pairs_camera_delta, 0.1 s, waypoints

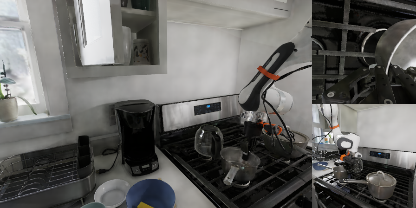R 419 248 711, -16 98 10, -80 -7 -59, 8. Camera 497, -2 -97 -23

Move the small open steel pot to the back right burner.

position x=+1 y=-16 z=-7 rotation rx=-0.3 ry=+0.1 rz=-0.1 grip=-7
